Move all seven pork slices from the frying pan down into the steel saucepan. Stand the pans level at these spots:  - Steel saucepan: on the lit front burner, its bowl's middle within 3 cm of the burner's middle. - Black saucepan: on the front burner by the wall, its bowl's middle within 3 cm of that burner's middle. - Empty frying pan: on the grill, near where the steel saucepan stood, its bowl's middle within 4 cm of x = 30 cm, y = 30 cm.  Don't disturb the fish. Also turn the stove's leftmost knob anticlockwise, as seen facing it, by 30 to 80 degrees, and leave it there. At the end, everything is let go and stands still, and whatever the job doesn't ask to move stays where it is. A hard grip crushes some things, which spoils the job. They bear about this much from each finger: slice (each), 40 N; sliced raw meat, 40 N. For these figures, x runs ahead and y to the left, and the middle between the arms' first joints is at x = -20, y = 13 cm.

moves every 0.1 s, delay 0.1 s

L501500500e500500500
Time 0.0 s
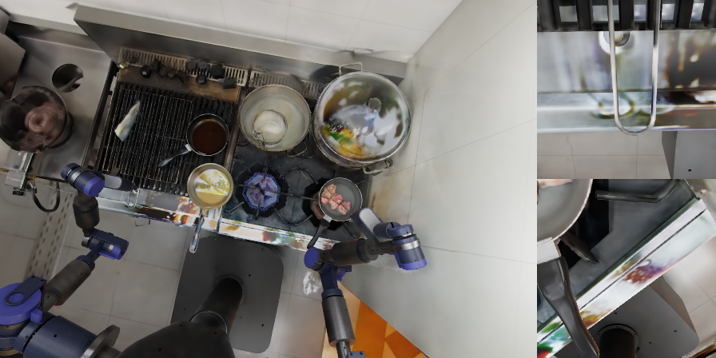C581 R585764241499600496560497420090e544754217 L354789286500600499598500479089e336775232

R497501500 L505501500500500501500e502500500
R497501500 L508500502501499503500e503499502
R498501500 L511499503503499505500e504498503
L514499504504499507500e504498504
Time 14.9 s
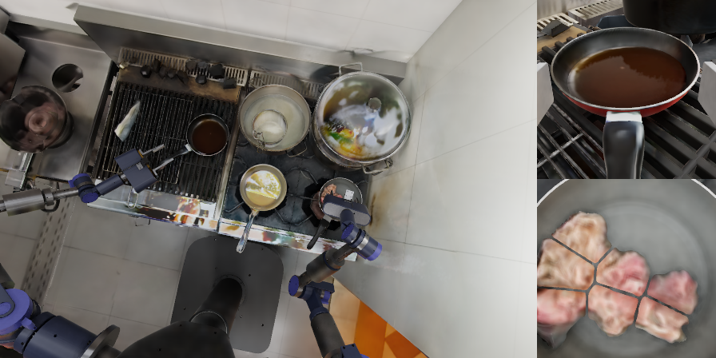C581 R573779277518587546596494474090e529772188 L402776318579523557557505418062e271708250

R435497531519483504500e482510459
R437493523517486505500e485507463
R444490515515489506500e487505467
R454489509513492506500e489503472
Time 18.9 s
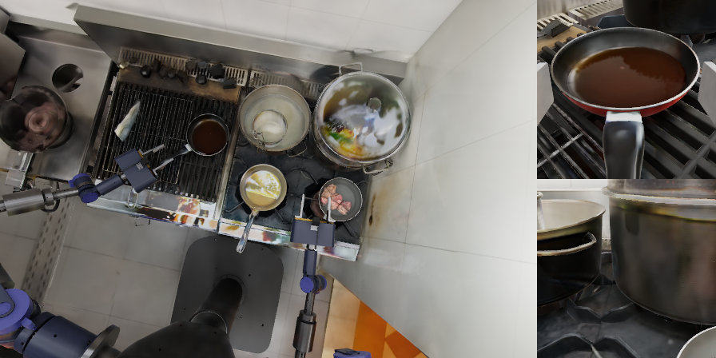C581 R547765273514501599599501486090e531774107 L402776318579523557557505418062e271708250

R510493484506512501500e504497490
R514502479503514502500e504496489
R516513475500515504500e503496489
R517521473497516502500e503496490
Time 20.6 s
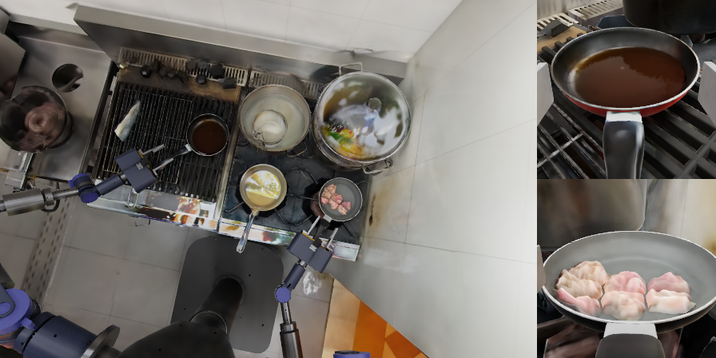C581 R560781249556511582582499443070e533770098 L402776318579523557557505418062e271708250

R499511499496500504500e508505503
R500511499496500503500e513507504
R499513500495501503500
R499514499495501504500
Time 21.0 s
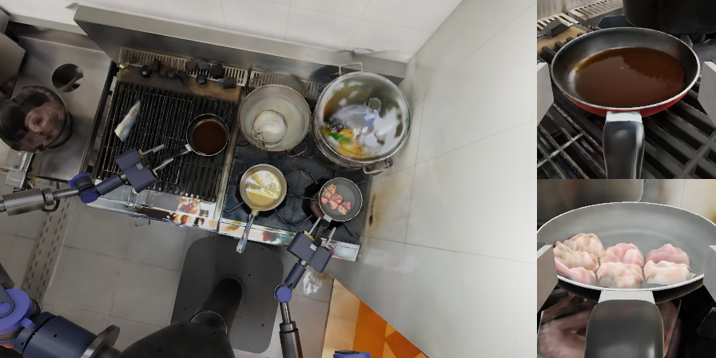C581 R560787248556519580582499443064e533770099 L402776318579523557557505418062e271708250

R499511499496501504500e507505504
R500505500498500502460e513506504
R500500501500500500460
R500500500500500500460
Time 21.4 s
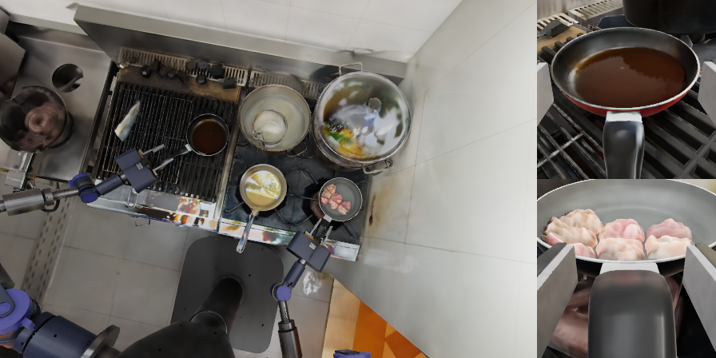C581 R560790248556525579581499442042e533771100 L402776318579523557557505418062e271708250

R500500500500500500464
R500500500500500500464
R500500500500500500464
R499490500502500499490
R497480500503500498490
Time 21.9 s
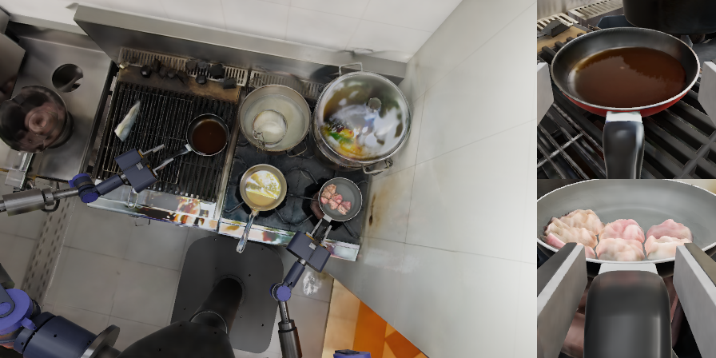C581 R560790248556525579581499442037e533771100 L402776318579523557557505418062e271708250

R487469498505500497490
R477462497506500496490e509506505
R473460497506500495490e510508508
R474459498506500495490
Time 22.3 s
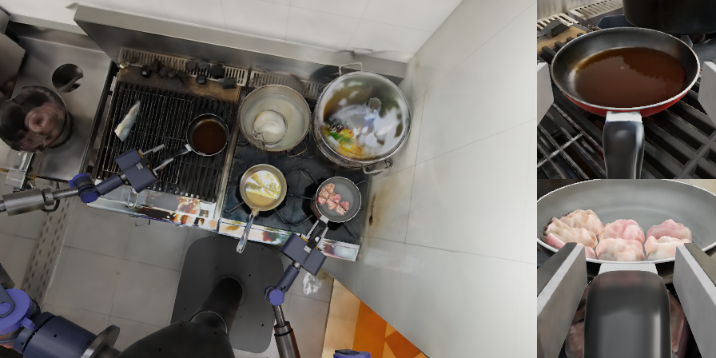C581 R553778247557517580581500442037e533772100 L402776318579523557557505418062e271708250

R485476499503500498490
R495493500e503502503
Re506503502
hold
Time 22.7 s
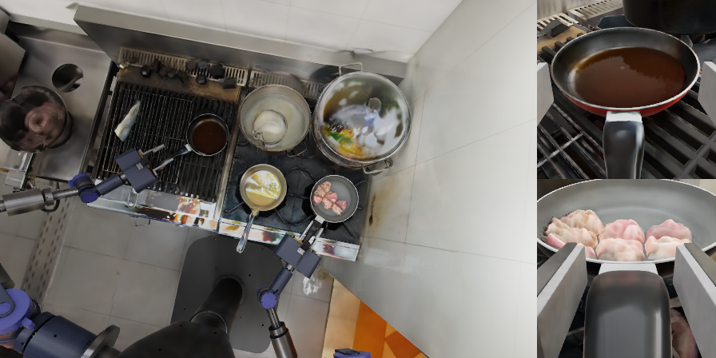C581 R548770247558513580581500441037e534773102 L402776318579523557557505418062e271708250

hold
hold
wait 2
R482499507502495501490e501501501
R434496520507484506490e498502504
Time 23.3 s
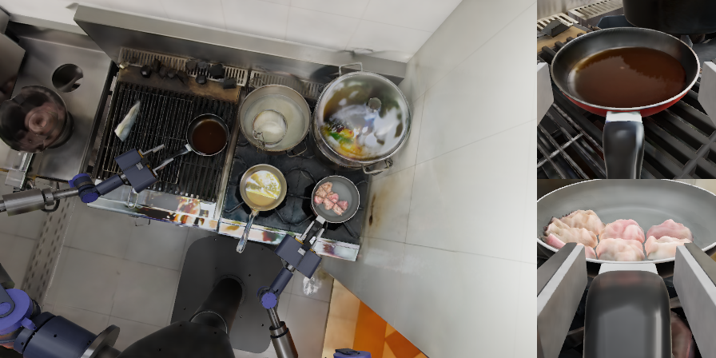C581 R547770247557512581582500442037e534773103 L402776318579523557557505418062e271708250

R380492526511471512490e495503507
R350488519511464514490e493503508
R358487504509467513490e493503508
R404490495505478509490e495502506
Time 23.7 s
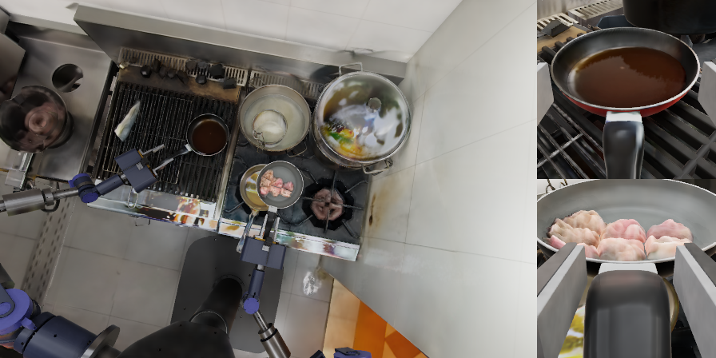C581 R505767255524507597595518476037e533774105 L402776318579523557557505418062e271708250

R462496496502491504490e499501502
R494499499
hold
hold
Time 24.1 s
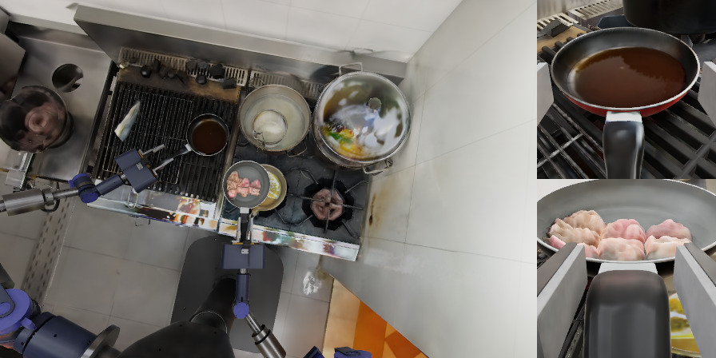C581 R480765253503503600596527496037e532775106 L402776318579523557557505418062e271708250

hold
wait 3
R499505502497497503490
R497510503495493506490
R497512503494493508490
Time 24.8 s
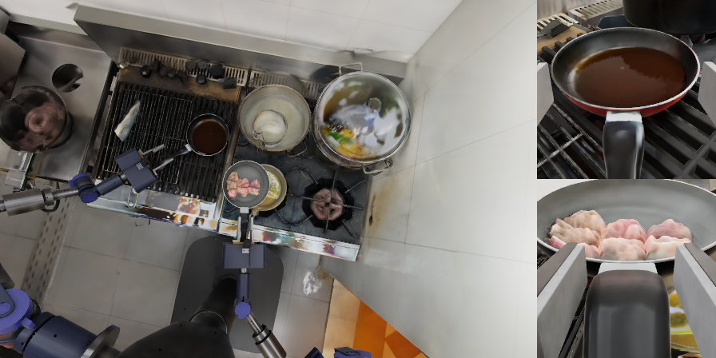C581 R480766254500506600595530498037e532774105 L402776318579523557557505418062e271708250

R497511503494493508490
R501509501495495512490e513504502
R506507500496498516490e522509507
R507507500497498516490
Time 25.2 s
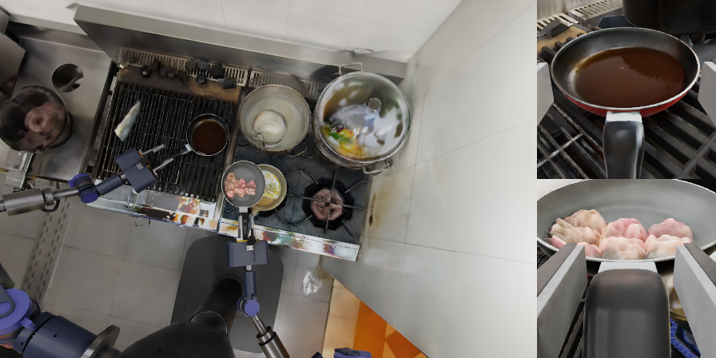C581 R480770255491513599589545502037e533773103 L402776318579523557557505418062e271708250

R508508499496499515490
R510507499496499515490
R512508500496500516490e520505502
R512507500498500516490e526507505
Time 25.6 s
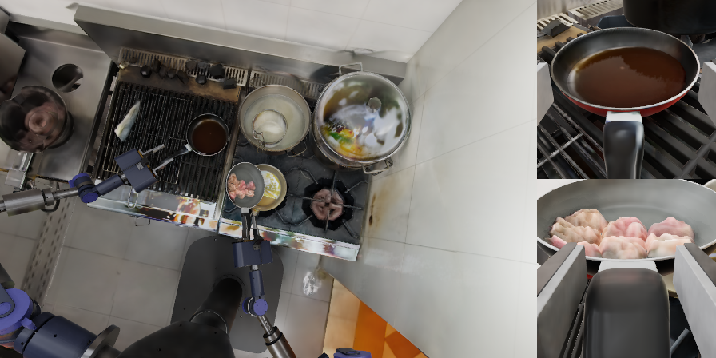C581 R484773255486516598576565500037e539775103 L402776318579523557557505418062e271708250

R512507500500500515490
R509505499500499510490
R509505499500499511490
R512504500500500516490
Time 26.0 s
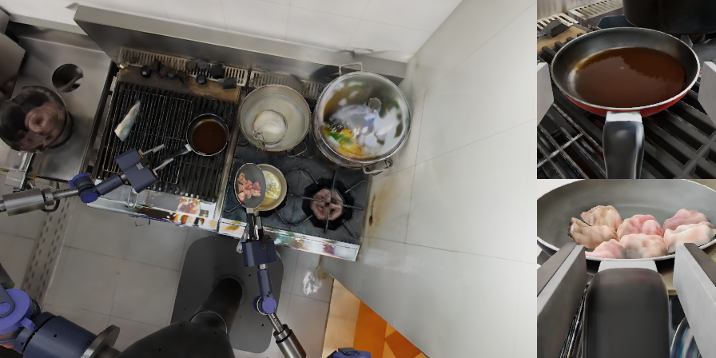C581 R488775254482514597561579500037e549777104 L402776318579523557557505418062e271708250

R509503500501500509490
R508503500501500510490
R510504499500500516490
R510503500501499517490
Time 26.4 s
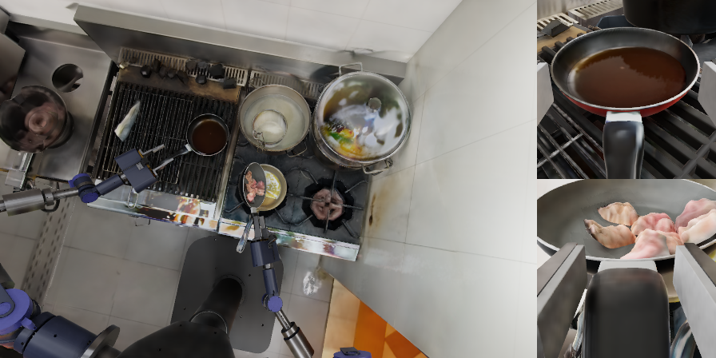C581 R493777255481510598543590499037e558778106 L402776318579523557557505418062e271708250

R511502500501499517490
R510502500501500515490
R509502500501500515490
R507502500501500515490
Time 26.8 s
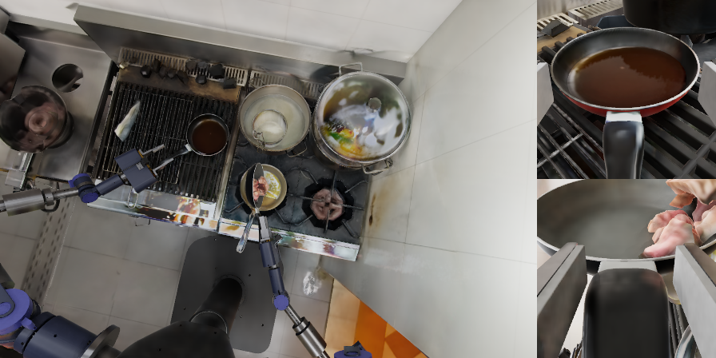C581 R496778254478504598518598500037e572779112 L402776318579523557557505418062e271708250

R506502500501500515490
R504502500501500515490
R504501501501500515490
R503501500500500515490
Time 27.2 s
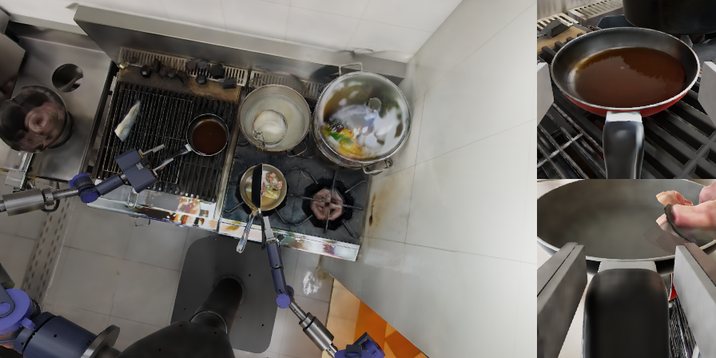C581 R499779254478498598493600501037e581779119 L402776318579523557557505418062e271708250

R503502500500500515490
R503501500501500515490
R503500500501500515490
R503499501501500515490
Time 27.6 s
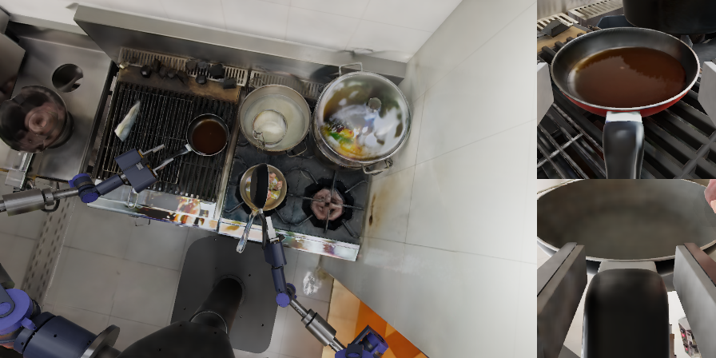C581 R500779254479492598470595501037e585780124 L402776318579523557557505418062e271708250

R503499500501500514490
R501483500500500501490
R499468501500500489490
R498475501500500486490
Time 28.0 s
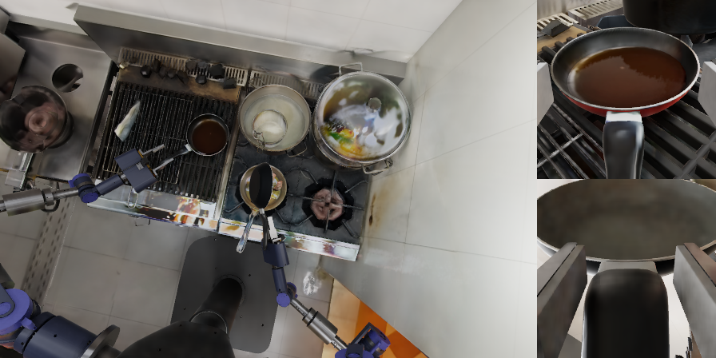C581 R500775254479490597463593501037e586779125 L402776318579523557557505418062e271708250

R495488501499500483490
R494492501499500482490e473500477
R494491501499500483490
R494492501499501483490
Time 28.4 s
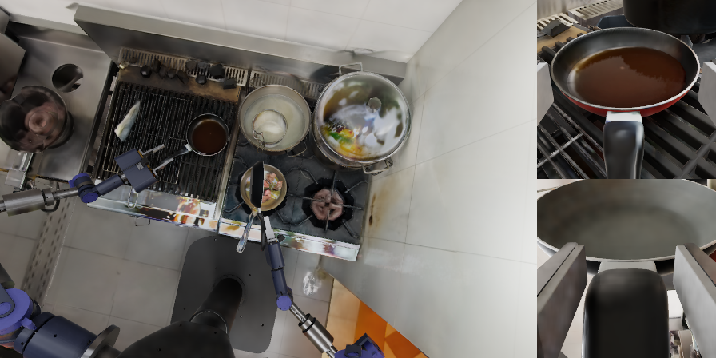C581 R498768255477496597489599501037e578779117 L402776318579523557557505418062e271708250

R494492501499501483490
R494492501499500484490
R494492502499500484490
R494492502499500483490
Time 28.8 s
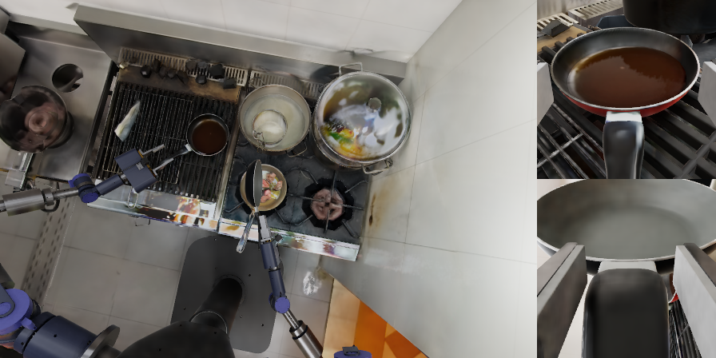C581 R496765255478503598517599501037e564778109 L402776318579523557557505418062e271708250

R493492501499500484490
R493491501499500484490
R493491501500500483490e489504510
R495494501500500491490e492502504
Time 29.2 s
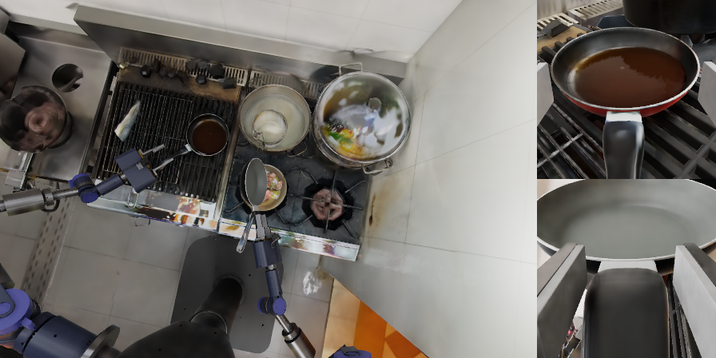C581 R494762256481509598543590500037e556779109 L402776318579523557557505418062e271708250

R498498500
hold
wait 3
R498500502500500498490e500501503
R493501505500500494490e496504511
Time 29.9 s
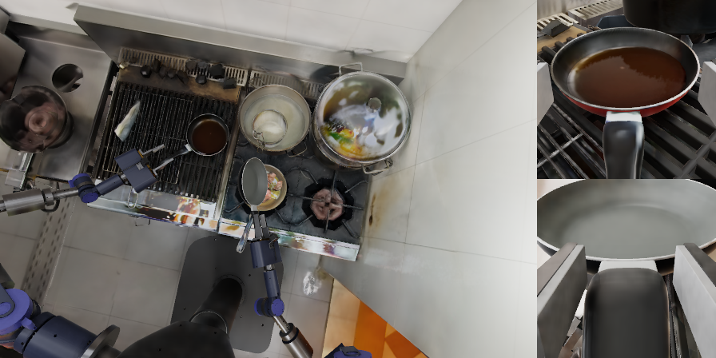C581 R493761256481511598548588500037e554780111 L402776318579523557557505418062e271708250

R485502508500500490490e491507520
R477502510499499485490e487510529
R470500511499498481490e483510537
R466498511499498479490e481510541
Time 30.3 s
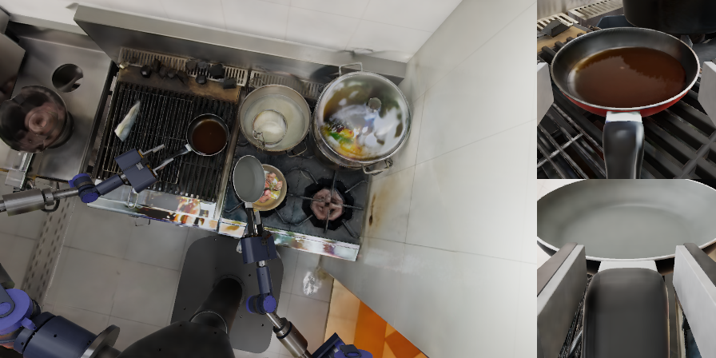C581 R487762259483514597561580499037e551782117 L402776318579523557557505418062e271708250

R465497510500497476490e480508543
R465496508500496476490e481505542
R468496505500496477490e482503539
R472495503500496480490e485501534
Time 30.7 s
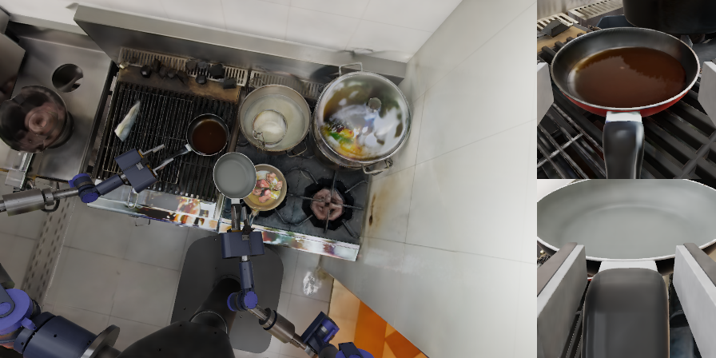C581 R472762263485522596587550502037e543785136 L402776318579523557557505418062e271708250

R479496501500496484490e489500526
R488497501500498491490e494500516
R496498501500499497490e498500506
hold
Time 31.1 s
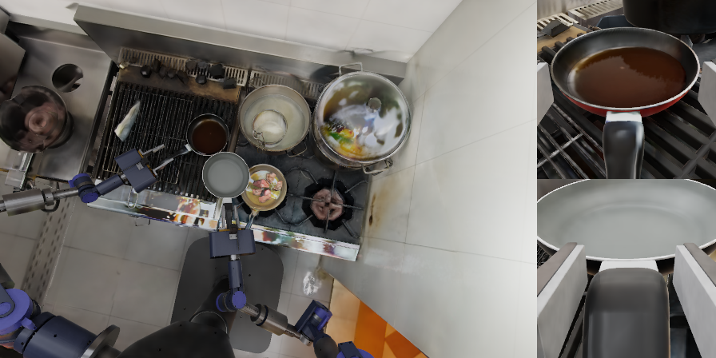C581 R465761264486525596594533506037e538785145 L402776318579523557557505418062e271708250

hold
hold
hold
R491506500501499498490e500500502
R471521500503496493490e501500510
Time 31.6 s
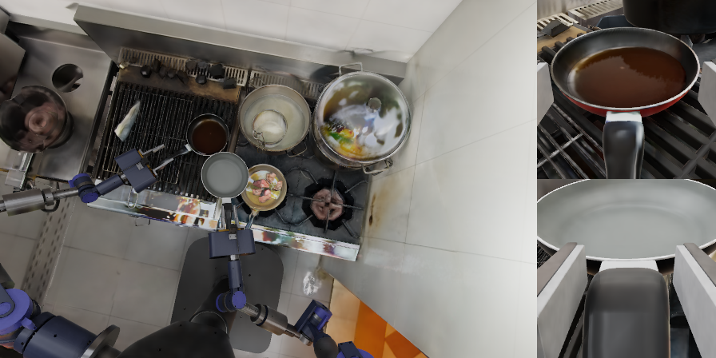C581 R464761264485525596595532506037e538786146 L402776318579523557557505418062e271708250

R450540500506491487490e502501518
R441553499508488482490e503500524
R445559498508488481490e502499526
R458554498508489483490e502499523
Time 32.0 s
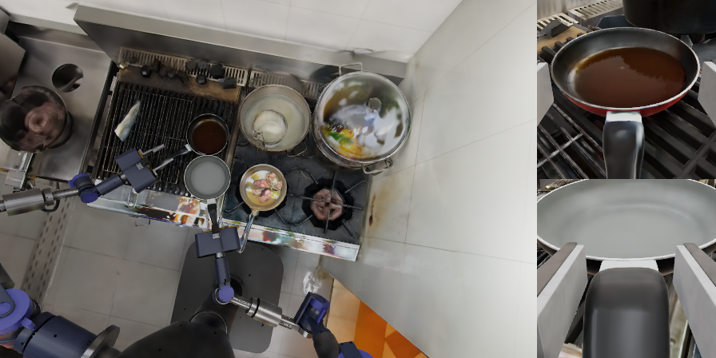C581 R444780263477520595597511521037e539786153 L402776318579523557557505418062e271708250

R476536499505493489490e502499514
R492514500502497496490e501500506
R498502500
hold
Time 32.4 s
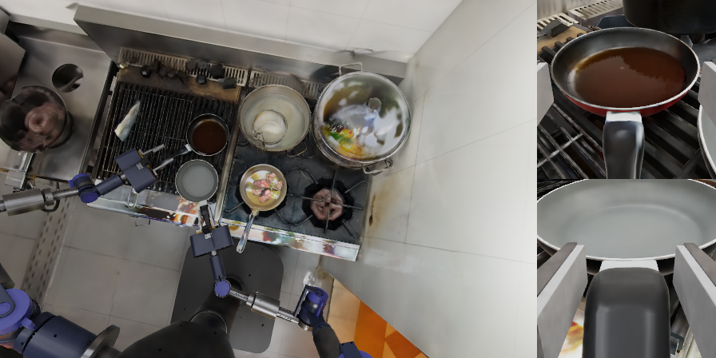C581 R435792263471518594595497530037e540785158 L402776318579523557557505418062e271708250

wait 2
R500506500
R501512500
R501514500500501499490e494500483
R500512500e491500479
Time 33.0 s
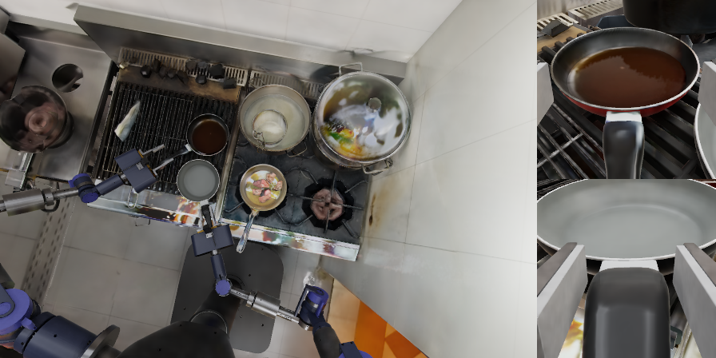C581 R435795263471518594595497530037e540785158 L402776318579523557557505418062e271708250

R500507498500500500526
R500502499500500500526
R500501500500500500519
hold
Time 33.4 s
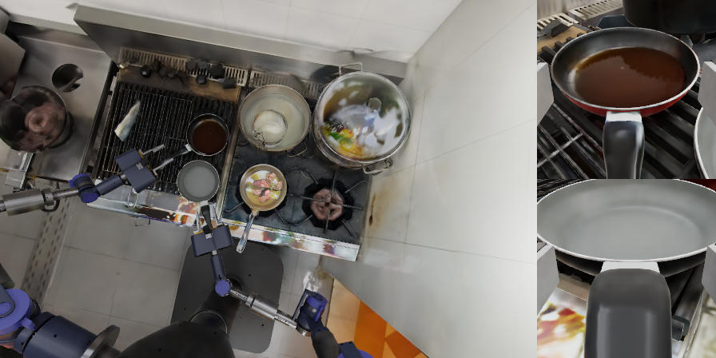C581 R435797263471517594595497530063e538785154 L402776318579523557557505418062e271708250

hold
hold
R499486504504500501500
R499472508509500502500
R499467510511500503500e499499503
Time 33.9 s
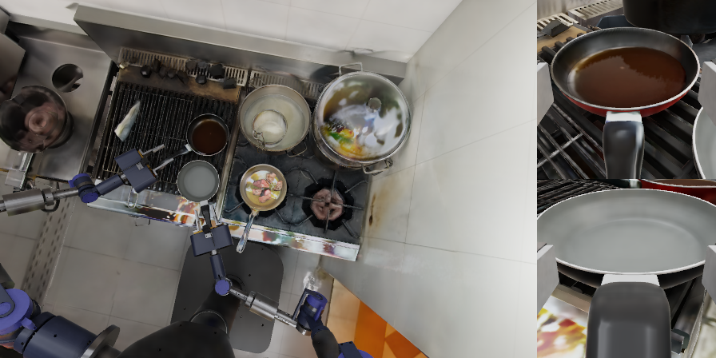C581 R434793264471513595595497530063e538785155 L402776318579523557557505418062e271708250

R498466509510500503500e497499500
R500482505505500502500
R500495501
hold
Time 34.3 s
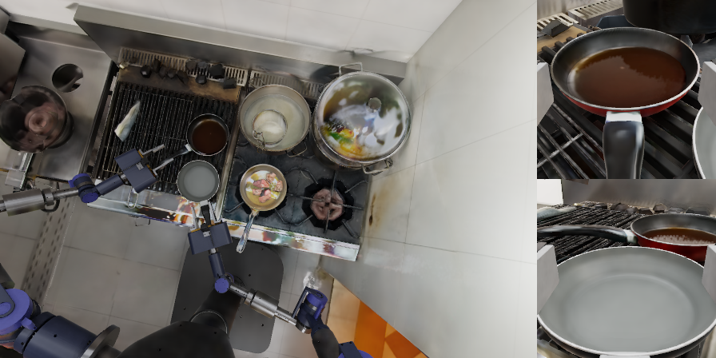C581 R434783266471502596596497529063e537785156 L402776318579523557557505418062e271708250

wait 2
R500499499501500499500e500500499
R500497497503499496500e501501496
R501495493505499493500e504501491
R502493489508498490500e505502486
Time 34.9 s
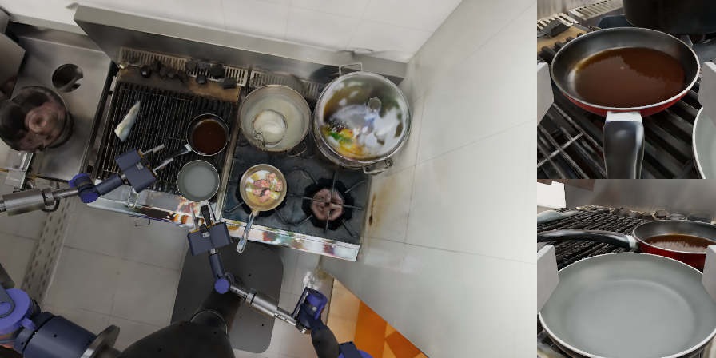C581 R433781265470500595595493530063e538785155 L402776318579523557557505418062e271708250

R502491485510497487500e508502482
R502492481512497484500e509502478
R501493478514497481500e509501475
R500495475515497478500e510501473
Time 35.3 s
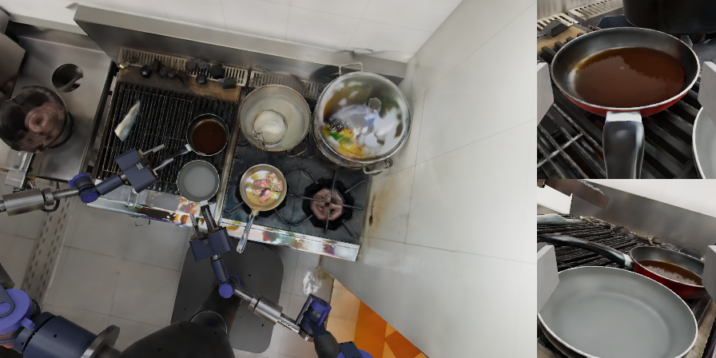C581 R434777258465491593590469531063e541786147 L402776318579523557557505418062e271708250

R499498471515497476500e511500471
R498502468516496474500e512499469
R497507467516496472500e513498468
R497513466516497470500e513496468
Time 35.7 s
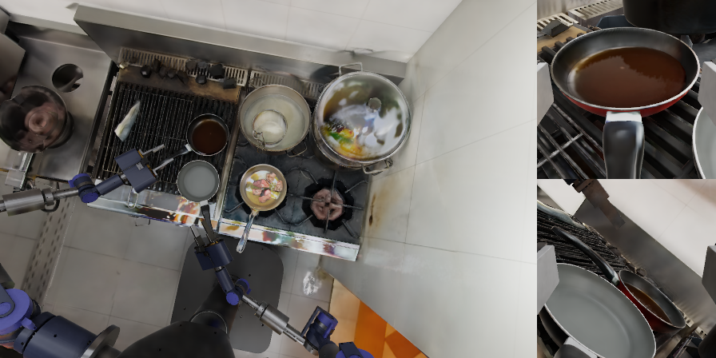C581 R433776246456484588570432523063e545786135 L402776318579523557557505418062e271708250

R497517466516496470500e513495468
R498521466515496470500e513494468
R500525467514497470500e512493470
R501528469512496472500e511492472
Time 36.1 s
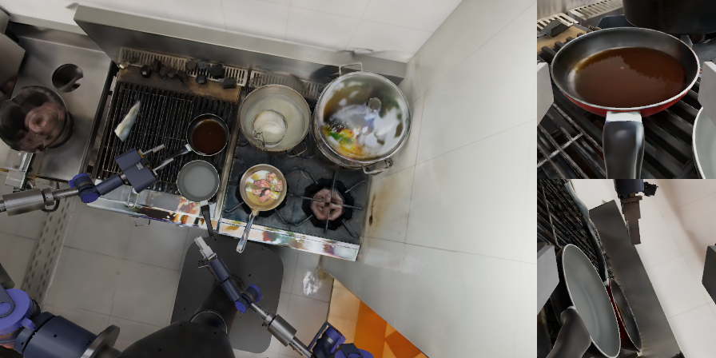C581 R431784232444486582532405506063e551784123 L402776318579523557557505418062e271708250

R503529472511496474500e511492474
R504528475510497475500e509492478
R504526478509497479500e508493481
R504522482507497484500e506494485
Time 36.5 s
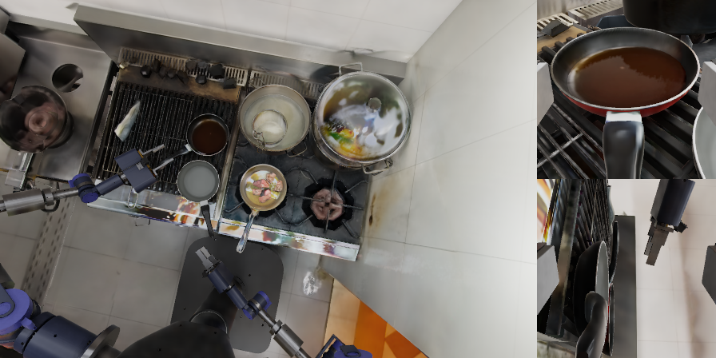C581 R432795221437496577495401490063e555781113 L402776318579523557557505418062e271708250

R505517488505498487500e505495489
R503510493502499492500e503497493
R501504497e501499497
hold
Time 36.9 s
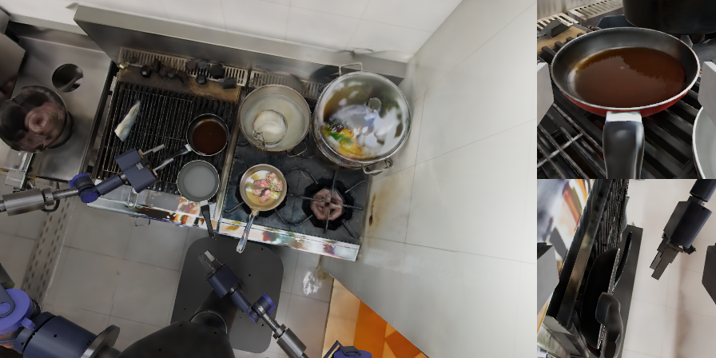C581 R434801217434501576480403484063e556779109 L402776318579523557557505418062e271708250

hold
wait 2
R502504502500501501500e500501501
R507515506499503503500e497501503
R515529511497505505500e494502505
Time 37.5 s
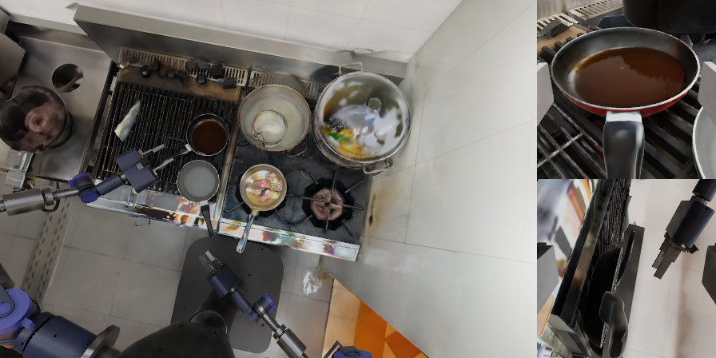C581 R434802217435501576480403485063e556779108 L402776318579523557557505418062e271708250

R523540515496508507500e492503508
R529548515496510509500e489504510
R534552511496510511500e487504511
R538551506497510511500e487503511
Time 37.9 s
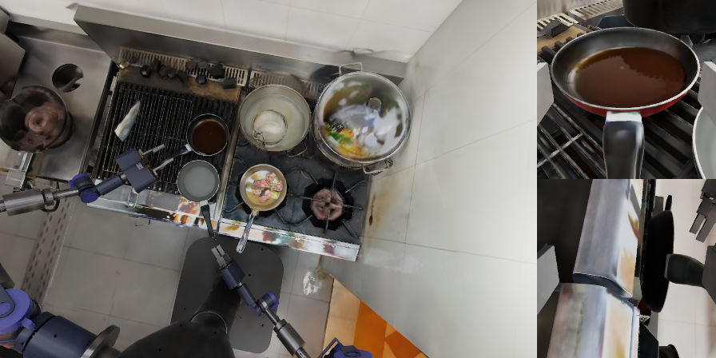C581 R446821222445499583491401493063e553780112 L402776318579523557557505418062e271708250

R540547500498509511500e487503511
R539541494498508511500e488503511
R535533491499507509500e489502510
R529526489499505508500e490502509
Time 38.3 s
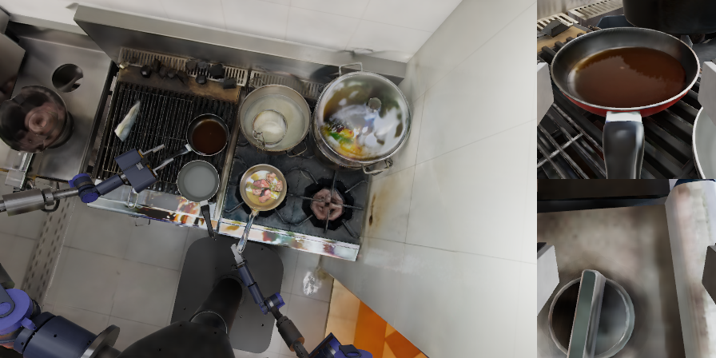C581 R462840222456494590506400497063e548782116 L402776318579523557557505418062e271708250

R522518490500503506500e493501507
R513509493500502504500e496501504
R505503497e498500501
hold
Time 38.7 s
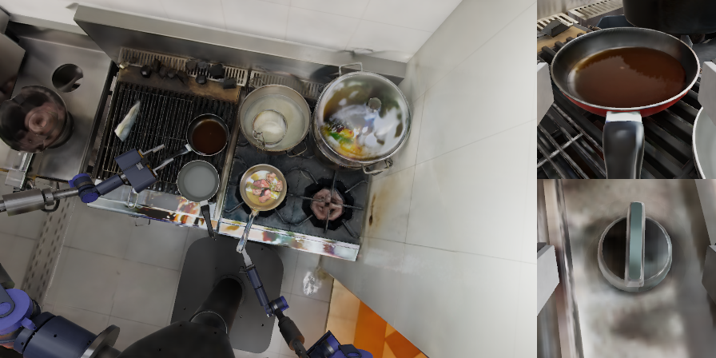C581 R471847218461492592514401497063e545782119 L402776318579523557557505418062e271708250

hold
hold
hold
R497499506500500500485
R495498511500500500485
